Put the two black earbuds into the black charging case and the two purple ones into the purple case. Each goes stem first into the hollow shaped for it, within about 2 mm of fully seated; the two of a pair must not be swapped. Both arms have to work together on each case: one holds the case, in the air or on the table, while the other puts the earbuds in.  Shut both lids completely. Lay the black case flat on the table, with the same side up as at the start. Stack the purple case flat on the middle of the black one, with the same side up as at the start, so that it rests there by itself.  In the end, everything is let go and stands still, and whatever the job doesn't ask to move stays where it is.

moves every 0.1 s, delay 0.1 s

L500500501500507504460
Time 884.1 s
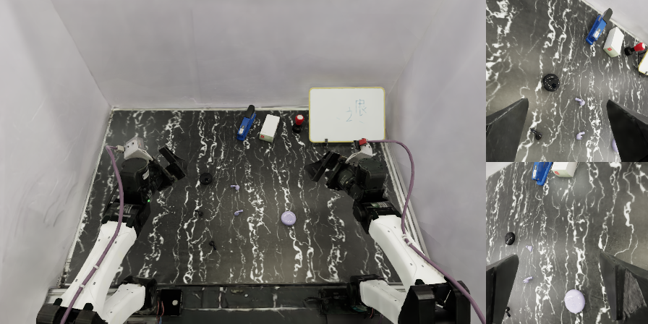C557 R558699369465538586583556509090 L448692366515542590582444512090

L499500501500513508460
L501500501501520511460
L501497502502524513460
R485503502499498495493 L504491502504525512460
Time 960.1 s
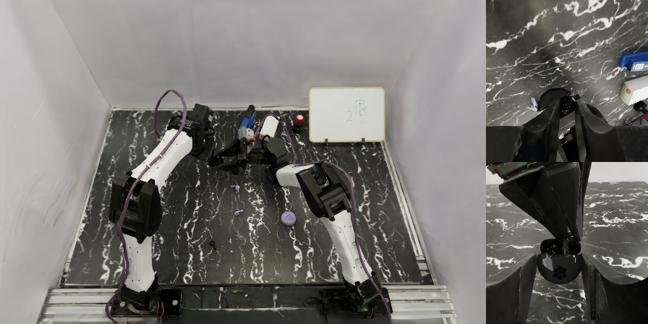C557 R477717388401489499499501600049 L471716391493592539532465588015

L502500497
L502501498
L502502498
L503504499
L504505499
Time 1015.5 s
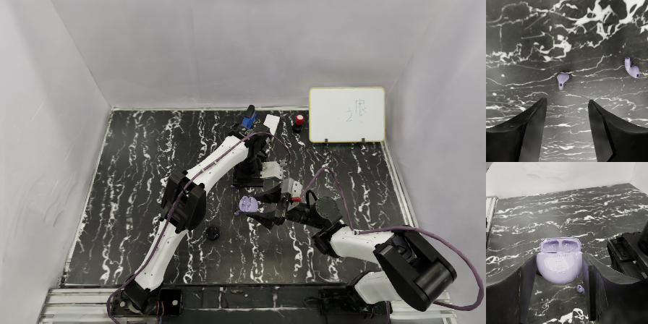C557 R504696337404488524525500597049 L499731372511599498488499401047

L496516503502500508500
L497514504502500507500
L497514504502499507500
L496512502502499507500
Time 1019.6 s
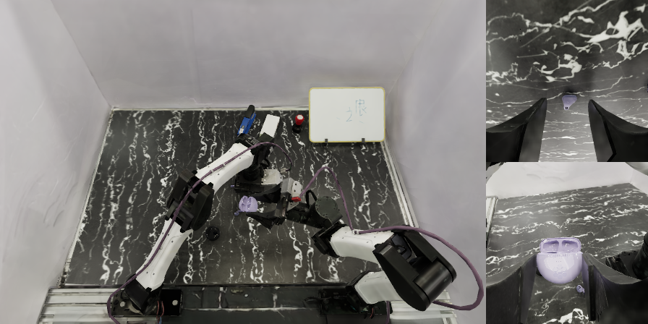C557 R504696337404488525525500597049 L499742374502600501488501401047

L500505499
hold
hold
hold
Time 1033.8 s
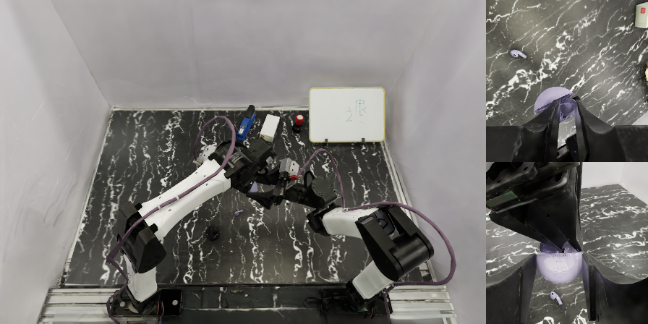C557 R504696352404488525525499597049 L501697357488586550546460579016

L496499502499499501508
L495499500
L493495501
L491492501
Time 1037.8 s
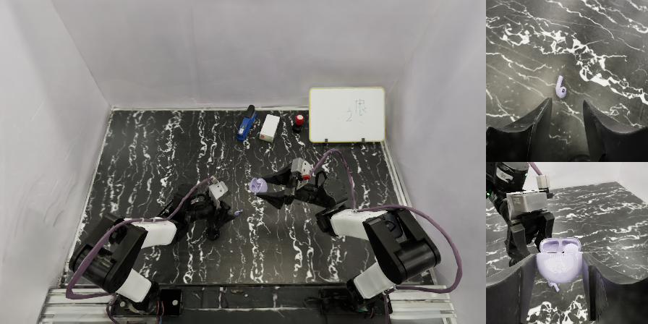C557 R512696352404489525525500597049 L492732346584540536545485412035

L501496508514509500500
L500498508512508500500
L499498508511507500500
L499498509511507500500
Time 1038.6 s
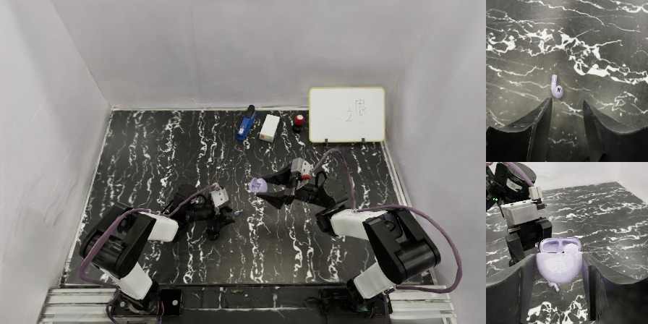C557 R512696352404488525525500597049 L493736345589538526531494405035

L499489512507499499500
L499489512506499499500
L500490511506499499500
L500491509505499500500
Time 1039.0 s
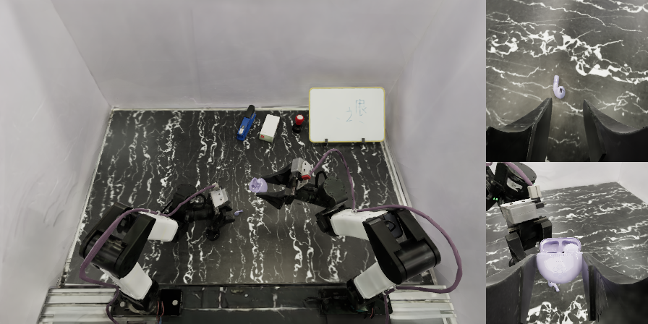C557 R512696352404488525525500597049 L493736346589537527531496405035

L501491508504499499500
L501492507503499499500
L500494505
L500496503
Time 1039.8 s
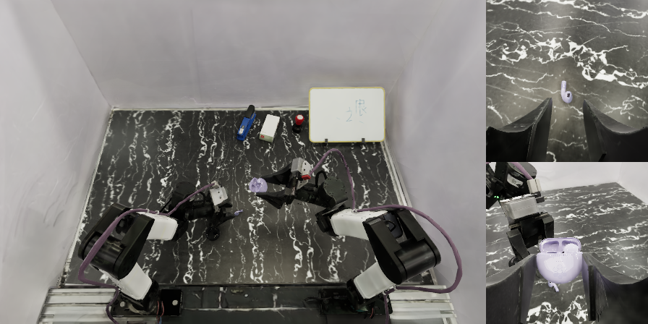C557 R512696352404488525525499597049 L493733348589535529531500405035

hold
L502503500
L504504500
L506506501
L508509501
L507512501
L507513499497499501500
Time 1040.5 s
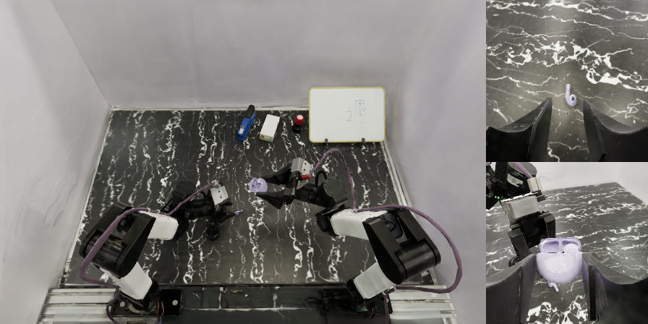C557 R512696352404488525525499597049 L494733349589534530531502405035

L506512498
L506512498
L506513498
L505513498497500501500
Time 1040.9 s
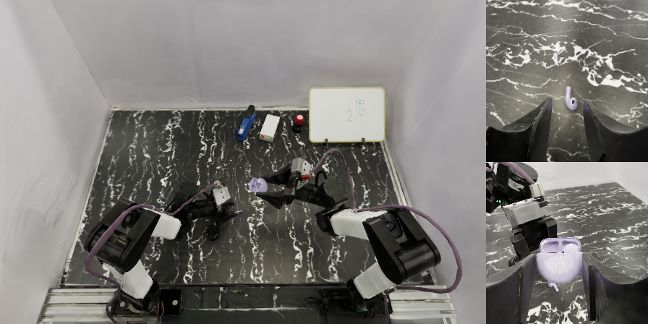C557 R512696352404488525525499597049 L495735350589534531532502405035

L504512498
L504511498
L504511497
L503512497
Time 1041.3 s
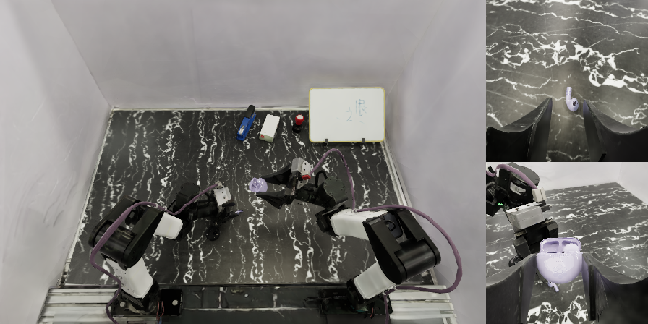C557 R512696352404488525525499597049 L495736350589534531532502405035

L503512496
L503511496
L503511496497500500500
L502511496497500500500
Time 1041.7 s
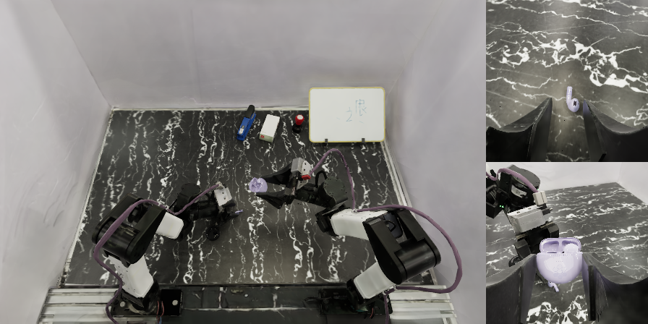C557 R512696352404488525525499597049 L496737351589534531532502405035

L502511495497500501500
L502511494496500501500
L501510494496500501500
L501510494496500501500
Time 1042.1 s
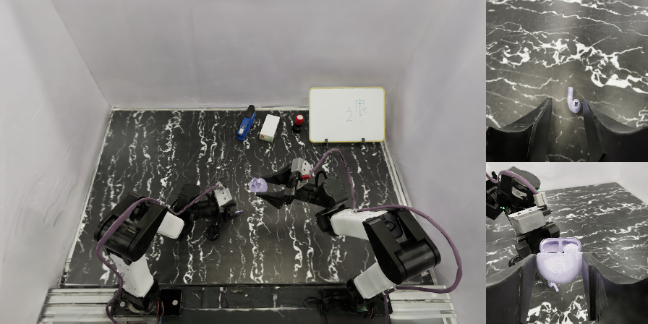C557 R512696352404488525525499597049 L496738351589533531532503405035

L501511494496500501500
L501511494496500501500
L501510494496500501500
L501506495
L500503497
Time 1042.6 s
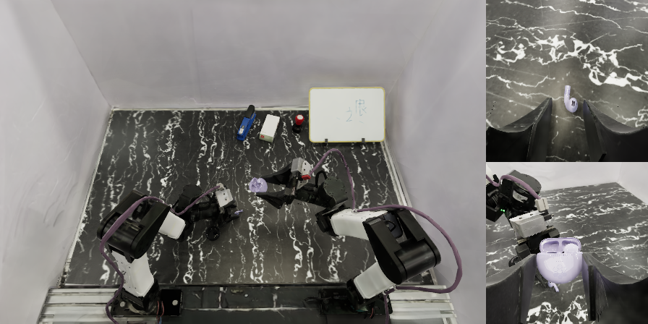C557 R512696352404488525525499597049 L496740350589535530532500405035

L499502498
L499502498
L499502498
L499502498
L499502498
L499502498
L499502498
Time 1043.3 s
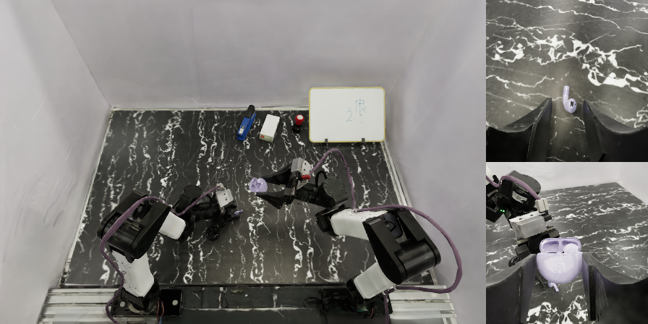C557 R512696352404488525525499597049 L497740350589535530532500405035

hold
hold
hold
hold
L500500500500500500474
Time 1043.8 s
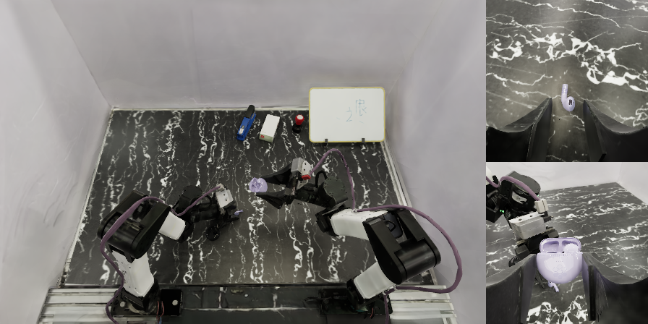C557 R512696352404488525525499597049 L496740349589535530532499405035

L500500500500500500474
L500500500500500500480
hold
hold
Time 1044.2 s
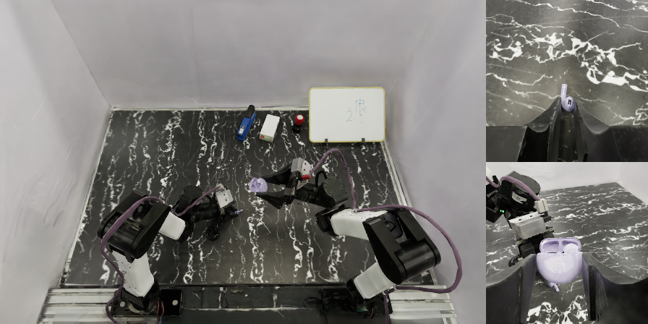C557 R512696352404488525525499597049 L496740349589535530532499405013

hold
L495486501504504505505
L491472501507507509500
L486459500510511514500
L484449503513514515500
L485464501509512513500
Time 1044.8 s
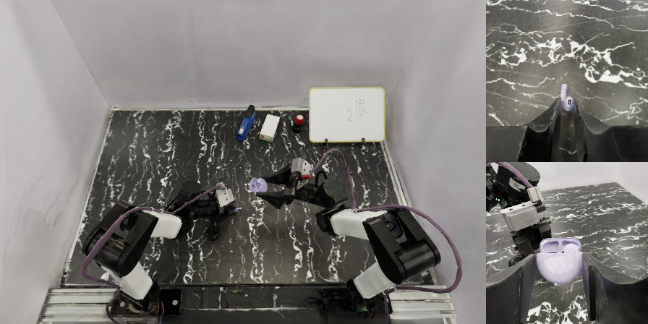C557 R512696352404488525525499597049 L495735349588539528529505404013

L481475493505513515500
L480479487503514516500
L482475489503514514500
L485460492507515513500
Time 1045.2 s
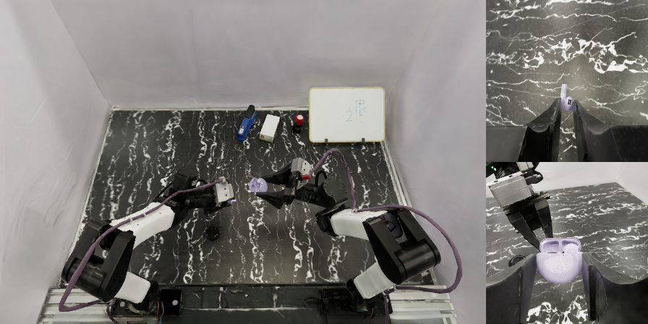C557 R512696352404488525525499597049 L490723352584549525517520404013

L486457490508516513500
L488464489506514512500
L491461488507514513500
L493460488508515515500
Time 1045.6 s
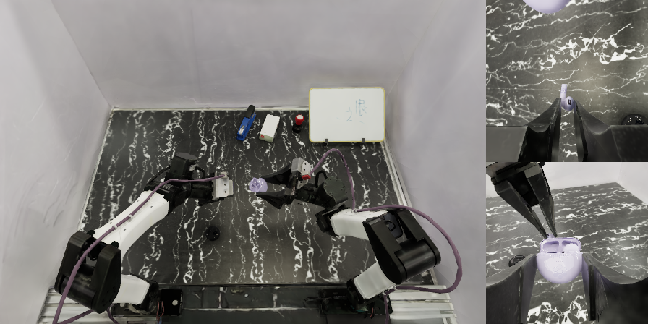C557 R512696352404488525525499597049 L488711352581556519502530405013

L495465490507512513500
L502463490508513515500
L506467488508514517500
L505474489506511514500
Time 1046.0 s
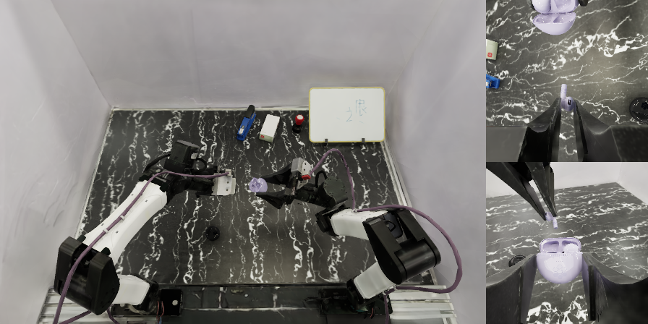C557 R512696352404488525525499597049 L489700352576563517488539409013

L509474492507512515500
L510479492507511517500
L509482494505509515500
L513483493507510514500
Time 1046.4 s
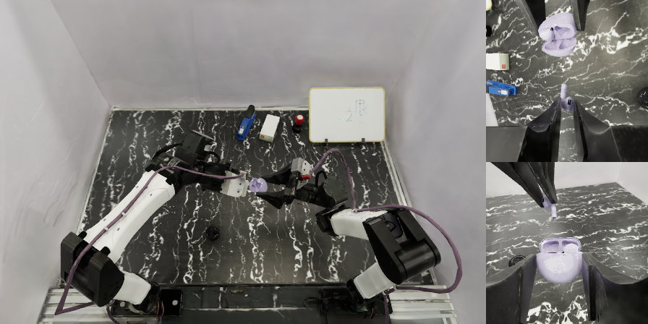C557 R512696352404488525525499597049 L495691351570570514472544415013

L510488493507509515500
L510488495507509514500
L512491495508510513500
L507495495507509513500
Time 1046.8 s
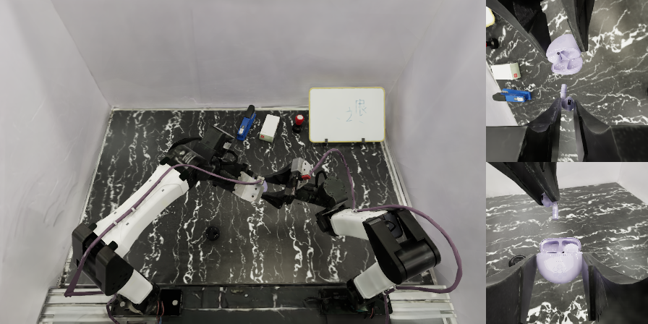C557 R512696352404488525525499597049 L501688350563577513459546421013

L505497496507508512500
L504497497507507510500
L502496497505505508500
L500496498504504506500
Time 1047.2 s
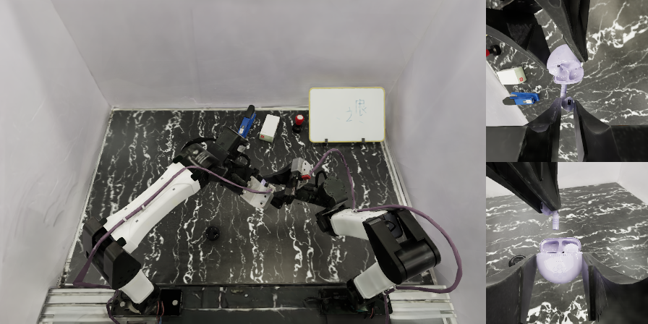C557 R512696352404488525525499597049 L505689350556582513449546427013

L501497499503503504500
L502499498503503504500
L503500497503503503500
L502499498502503503500
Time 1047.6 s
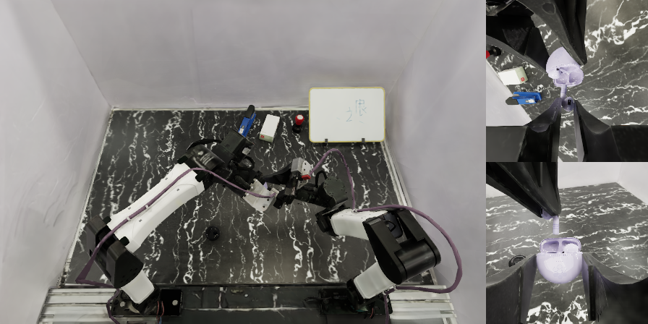C557 R512696352404488525525499597049 L506689349553584514446546430013

L500498499502502502500
L499497500
L499496500
L499496499
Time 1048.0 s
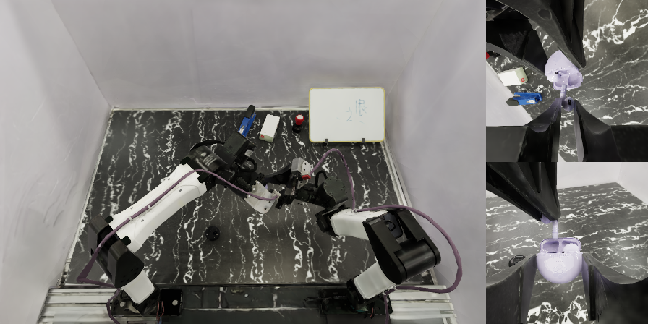C557 R512696352404488525525499597049 L506690349552584515445546430013

L500496499
L500496499
L500496499
L499496499
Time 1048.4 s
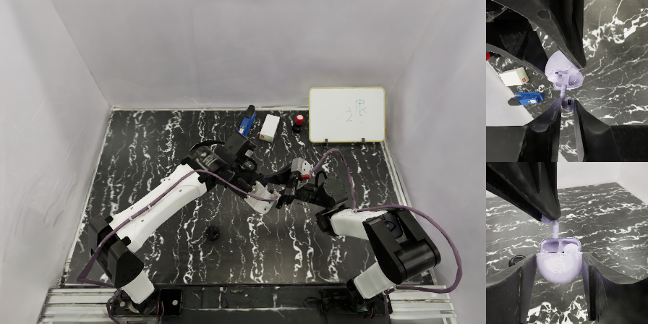C557 R512696352404488525525499597049 L506690349551584515444546431013

L499497499
L499499499
hold
hold
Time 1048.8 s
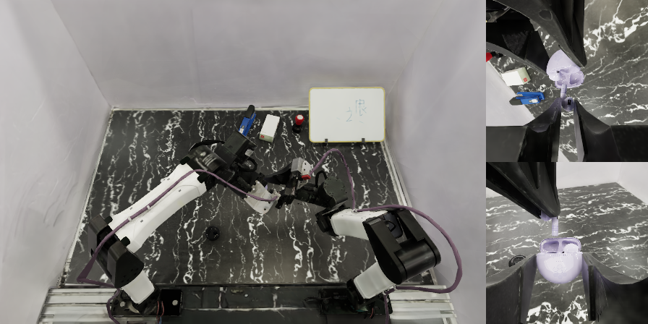C557 R512696352404488525525499597049 L506689349551584515444546432013

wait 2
L502502500499500496500
L504504499498499493500
L507507497498500493500
L509508494498501494500
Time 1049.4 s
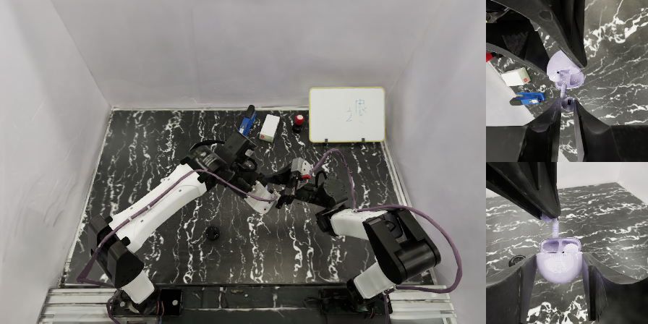C557 R512696352404488525525499597049 L507690349552584515444547432013

L508503494498500494500
L508500494498500495500
L507501494498500495500
L507503493498500496500
